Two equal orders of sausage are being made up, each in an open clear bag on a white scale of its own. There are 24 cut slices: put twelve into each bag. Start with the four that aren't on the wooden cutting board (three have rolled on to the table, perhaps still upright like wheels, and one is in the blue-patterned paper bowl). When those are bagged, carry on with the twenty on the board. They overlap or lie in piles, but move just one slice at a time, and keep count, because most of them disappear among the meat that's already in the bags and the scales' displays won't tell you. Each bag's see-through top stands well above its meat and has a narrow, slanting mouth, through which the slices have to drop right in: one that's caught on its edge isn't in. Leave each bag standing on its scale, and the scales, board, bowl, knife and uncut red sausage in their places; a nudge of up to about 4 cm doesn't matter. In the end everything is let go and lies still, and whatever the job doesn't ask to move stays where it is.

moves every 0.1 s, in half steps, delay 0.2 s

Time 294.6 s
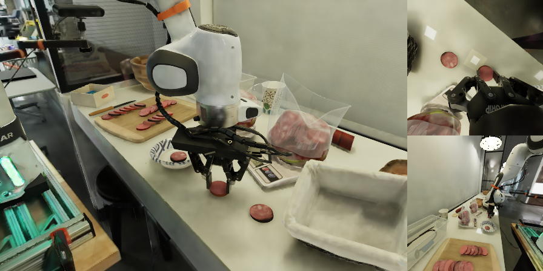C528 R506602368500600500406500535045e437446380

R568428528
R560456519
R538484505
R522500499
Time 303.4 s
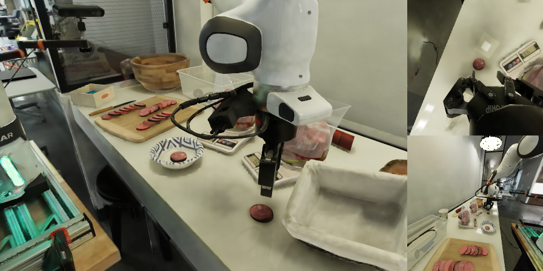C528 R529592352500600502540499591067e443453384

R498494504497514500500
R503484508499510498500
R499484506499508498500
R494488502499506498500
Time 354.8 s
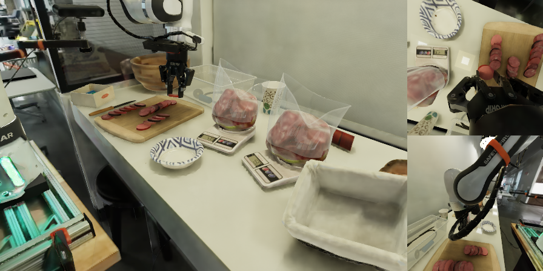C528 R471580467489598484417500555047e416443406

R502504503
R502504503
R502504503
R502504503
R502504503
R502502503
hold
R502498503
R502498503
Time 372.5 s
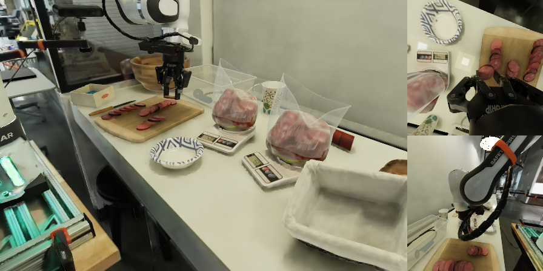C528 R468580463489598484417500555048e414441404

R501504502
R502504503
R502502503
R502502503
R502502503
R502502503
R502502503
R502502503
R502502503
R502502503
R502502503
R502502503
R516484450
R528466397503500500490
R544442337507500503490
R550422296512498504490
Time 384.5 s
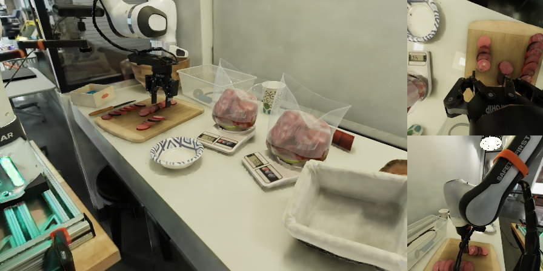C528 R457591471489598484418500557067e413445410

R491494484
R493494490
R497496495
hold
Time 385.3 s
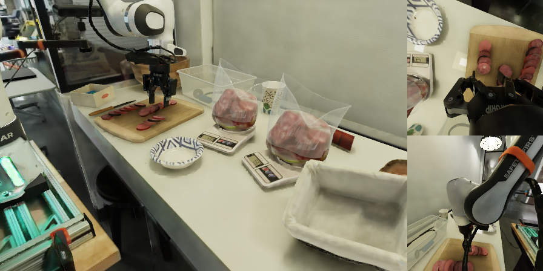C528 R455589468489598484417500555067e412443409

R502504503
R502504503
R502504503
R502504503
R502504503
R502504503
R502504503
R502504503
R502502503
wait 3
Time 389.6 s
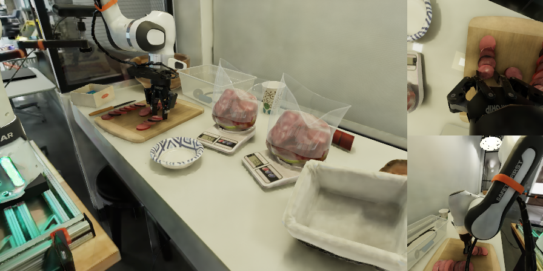C528 R455601468489598484417500555047e415448414

R543384457498500501460
R559386438
R554412435
R541438440
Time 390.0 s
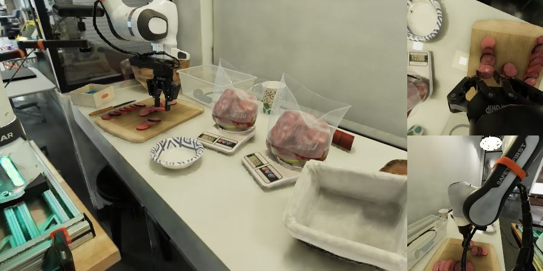C528 R460590467489598486417499556047e414444409

R517464454493498500490
R500480468493498500490
R493488476493498500490
R491488477493498500490
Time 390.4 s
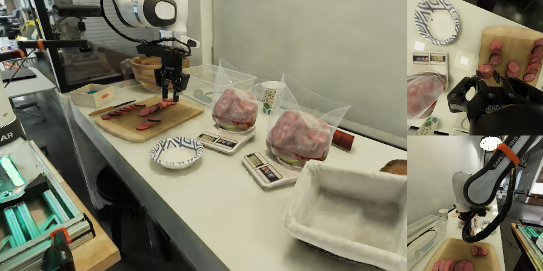C528 R467582462489599487418498556047e413440403

R492488479494498499490
R492488479494498499490
R495488482494498499490
R495488486
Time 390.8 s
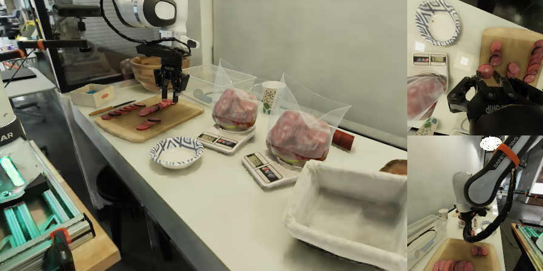C528 R467582461489598486417498556047e413440403

R498490494
R499494498
hold
hold
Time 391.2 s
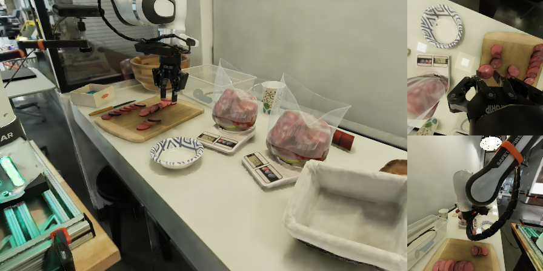C528 R466581459489598484416499555047e412439402

R501504502
R501504502
R501504502
R501504502
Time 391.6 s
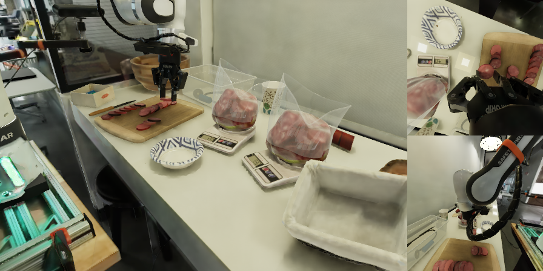C528 R466580459489598484417500555047e412439401

R501504502
R501504502
R501504502
R501504502
R501504502
R501504502
R502504503
R502502503
R502502503
R502500503
R503500505
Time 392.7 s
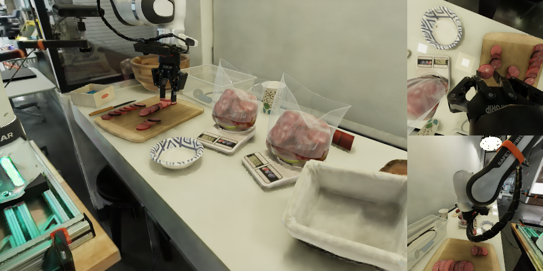C528 R466581459489598484417500556047e412439401

R532474463
R562450422503500500490
R596420376508502501490
R611394341512500506490
R609384335516500508490
R598386348520500511490
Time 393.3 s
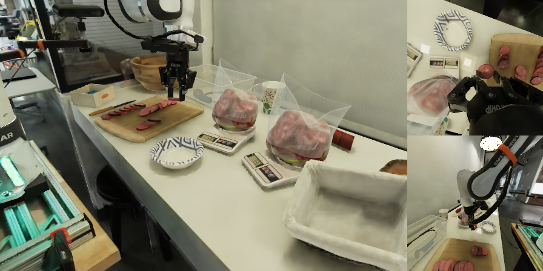C528 R476576450490598484418501557047e413437397

R588394372524500510490
R586402393526500513490
R596404410528500512490
R607406419529500514490
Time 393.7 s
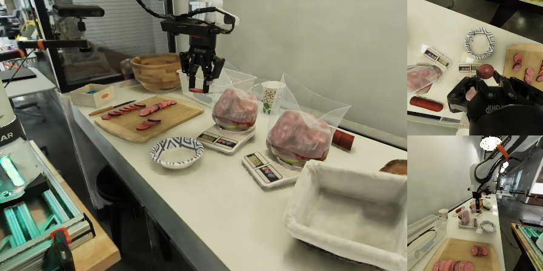C528 R493563427488599490419496559047e412433385

R620408427528500512490
R630410431526498513490
R638418439525498512490
R644426447522498511490
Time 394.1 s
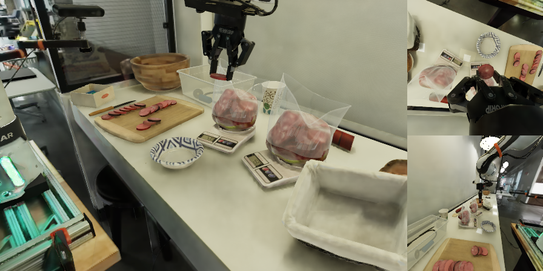C528 R508549411484599503422486561047e414433379

R641442457519496509490
R637456465515494507490
R640486472512492506490
R644510475509492506490
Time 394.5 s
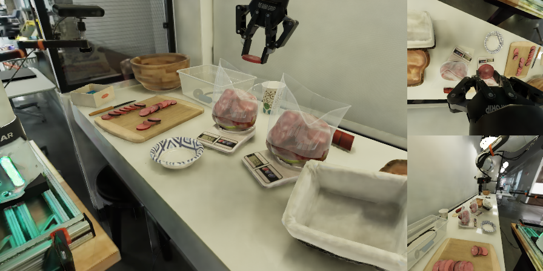C528 R529535399481597513424477561047e426439380

R658542474508492504490
R664562475507492503490
R632558485507492503490
R610566496507490500490
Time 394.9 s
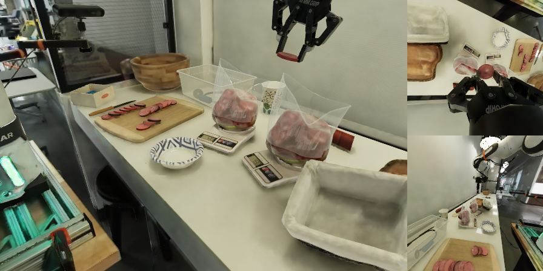C528 R547535392479597514425475562047e442452381

R591562507508490497490
R550584519509490499490
R519608523509492499490
R494612529512494499490
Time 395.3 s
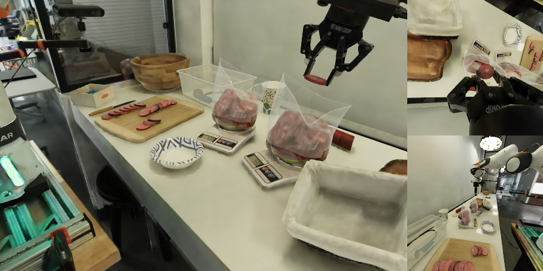C528 R560546389478597513425474561047e456469379

R480602534512494496490
R475570535512496496490
R474540533512496496490
R482504523512496496490
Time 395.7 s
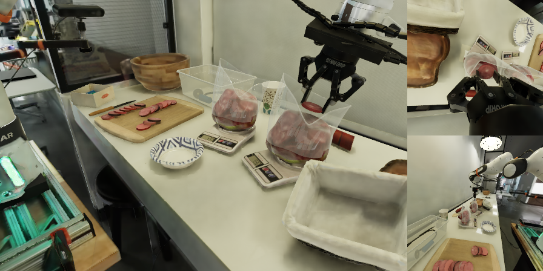C528 R561564391477597512424474560047e459476381

R486480515513496498490
R491478509513498498514
R493482507512498496512
R493488507512498499512
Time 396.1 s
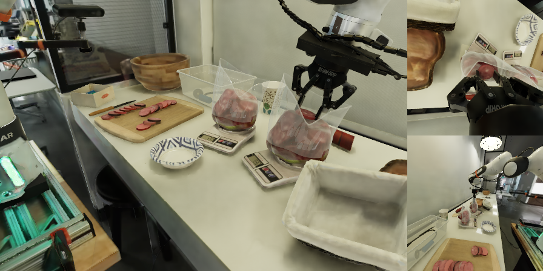C528 R559568393477597512424475560047e458475383

R493490507512496499505
R494492509512496499500
R494492509512496499500
R495492506510498498500
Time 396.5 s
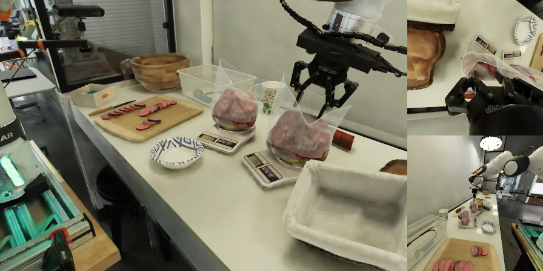C528 R559567393477597512424474560059e458474383

R496492505509500499500
R498494504
R499498506
R501502504
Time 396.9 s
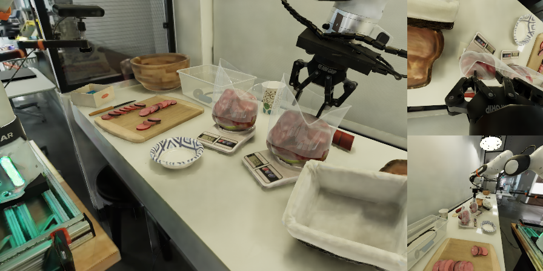C528 R558566393477596516423472558059e457472382

R502504503
R503504500
R503502498
R503502498
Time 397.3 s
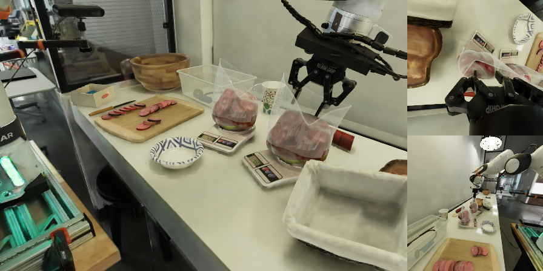C528 R558565394478596518423472557059e457471382

R503502498
R503502498
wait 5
R514450488
R525400477
R508362480
R486344483
R435384505495500503500
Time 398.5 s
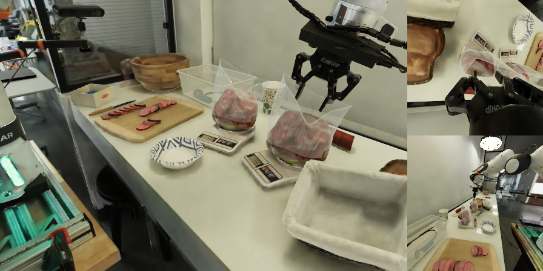C528 R560560393479596518423472557059e457470381

R416430516493500505500
R365470534493500507500
R379494529493502507500
R343504537492502503500
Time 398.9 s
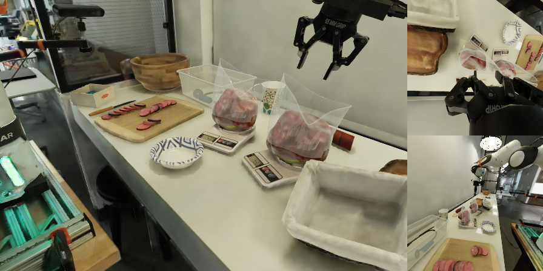C528 R557543394480596519422473556059e452462380

R315502543490502500500
R302514549489502498500
R297524555489500498500
R297550563488498496500
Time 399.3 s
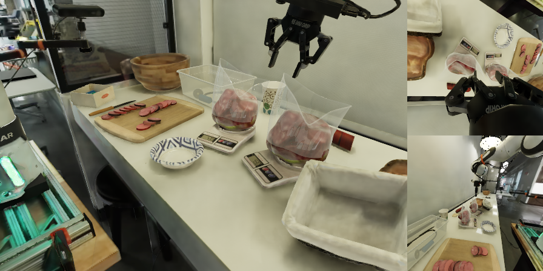C528 R541544401479597515422474557059e439449383

R302574566485498496500
R307582570484498494500
R313580575483498493500
R324570580481498491500
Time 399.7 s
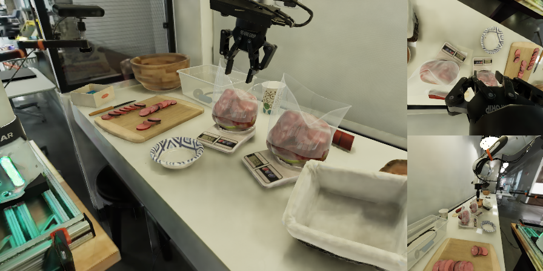C528 R519550410479597510421478557059e424438383

R334562583481498491500
R344558588483498490506
R353558589483498490506
R362558595483498490505
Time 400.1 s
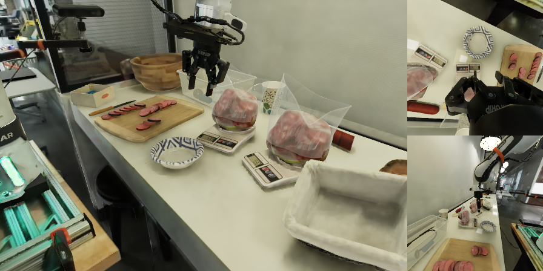C528 R491565427482598500419485557060e413433385

R368560598483498490500
R379562605484498492500
R386568610484498492500
R401574609485500493500
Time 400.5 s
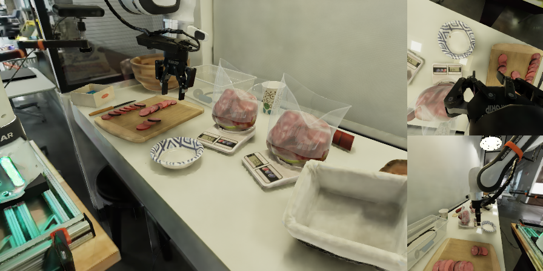C528 R470574444486599492417492556066e409433390

R414576607485500493500
R445574585489500495500
R472572561492502496500
R508546521493502497500
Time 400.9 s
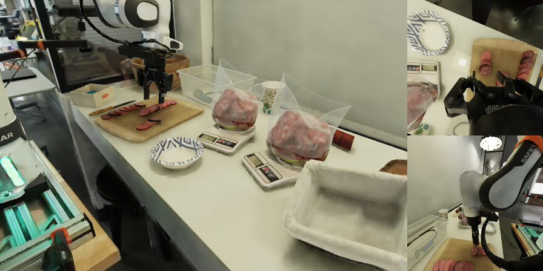C528 R453582459488598487417497555066e408436398

R529522489495502496500
R533504484
R527494486
R519494492
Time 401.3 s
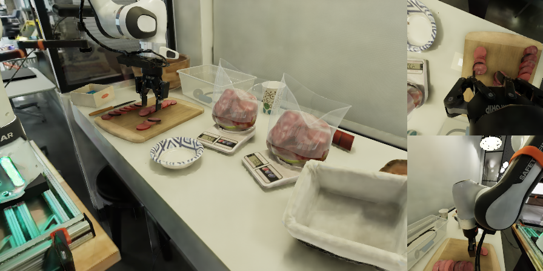C528 R449591465488598485417499555066e410441407

R511494495
R509494496
R509494496
R508494494
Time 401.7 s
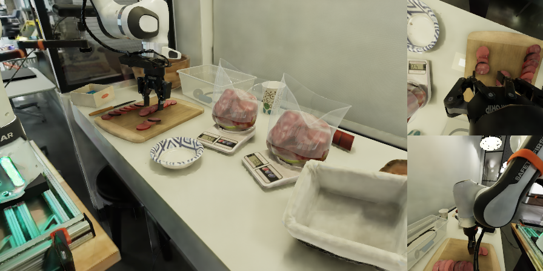C528 R451591464489598485417499556066e411441406

R507494495
R502496496
R498496497
R496496498
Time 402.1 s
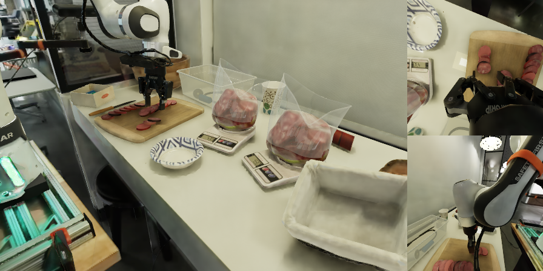C528 R452590464490598484416500555066e411441406

R496496498
R496496498
R496498498
R496498498
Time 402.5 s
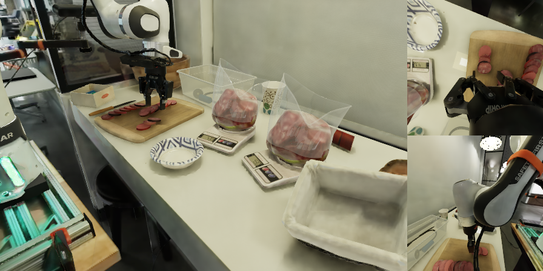C528 R453590464490598484417501555066e411441406

R496500498
hold
hold
hold
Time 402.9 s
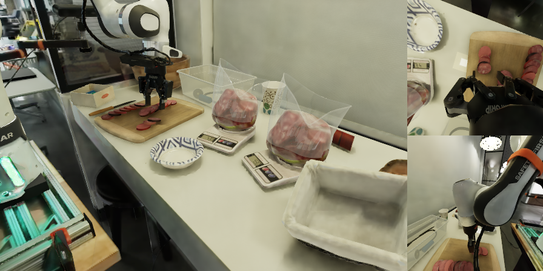C528 R452590464490598484417501555066e411441406

R496518498
R494534495
R493550493
R493564493
R496564498
R500560503
